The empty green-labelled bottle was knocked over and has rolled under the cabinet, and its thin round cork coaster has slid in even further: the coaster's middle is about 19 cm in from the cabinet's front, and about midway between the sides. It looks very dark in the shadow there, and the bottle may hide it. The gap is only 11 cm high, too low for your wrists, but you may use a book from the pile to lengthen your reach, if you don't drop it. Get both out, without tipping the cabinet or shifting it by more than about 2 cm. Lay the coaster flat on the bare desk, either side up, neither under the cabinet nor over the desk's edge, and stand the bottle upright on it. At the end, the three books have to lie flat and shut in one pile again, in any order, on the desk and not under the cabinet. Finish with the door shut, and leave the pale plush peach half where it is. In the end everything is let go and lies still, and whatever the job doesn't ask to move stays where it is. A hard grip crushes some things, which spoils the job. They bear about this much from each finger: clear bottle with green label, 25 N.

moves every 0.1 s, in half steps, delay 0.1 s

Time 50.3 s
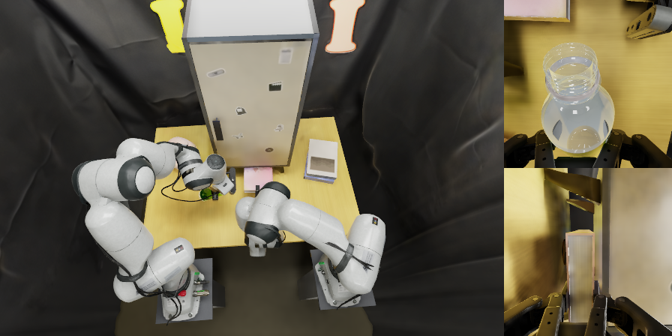C562 R495837397500496600503400496031e505721321 L442816377486599505506506400058e403660321

R480486554500498494490 L500500504
R481486547500498494490
R481488541500496494490
R483490539498496494490
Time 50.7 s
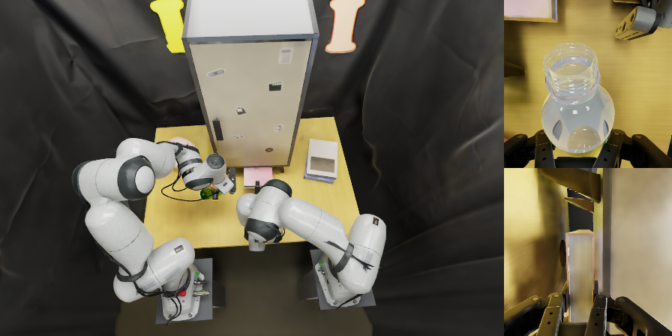C562 R495836401500495600503400495031e506721322 L443816377486599505506506400058e402660322

R482492537497496492490
R484492537497496492490
R482490537499496492490
R484490533500496494490
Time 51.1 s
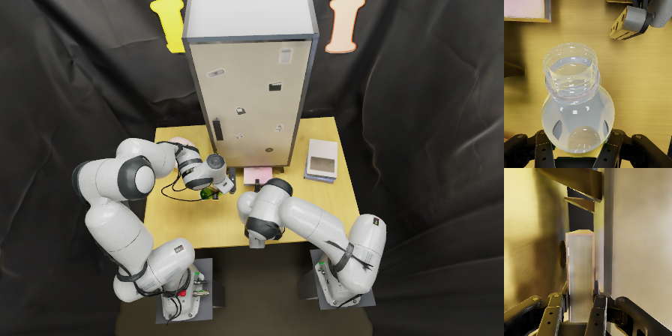C562 R495837404500496600503400496031e507721323 L443816377486599505506506400058e402660322

R484490527500496494490
R483492521500496494490
R483492519498496494490
R483492519498496494490
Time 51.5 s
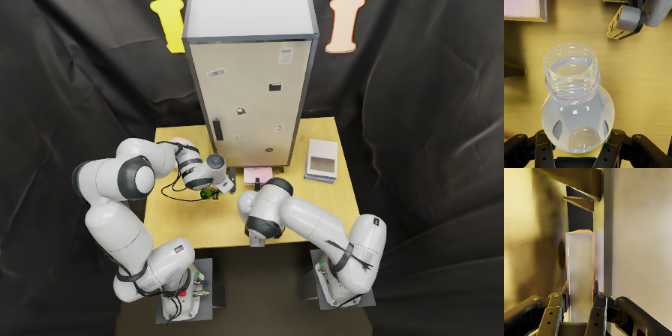C562 R495837405500496600502400496031e507721324 L443816377486599505506506400058e402660322

R483490517500498494490
R487488509
R490490501
R494492494
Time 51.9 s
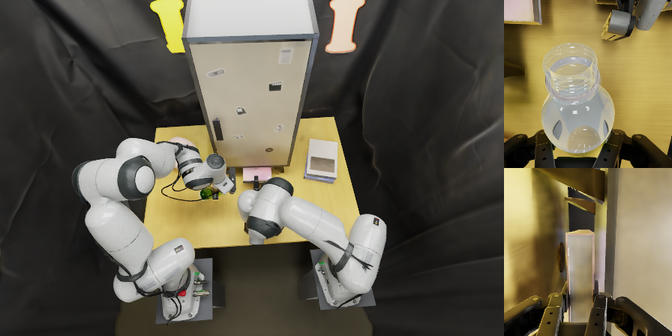C562 R493836408499496600500400496031e507721324 L443816377486599505506506400058e402660322

R498494494
R502494496
R508496499
R510496501
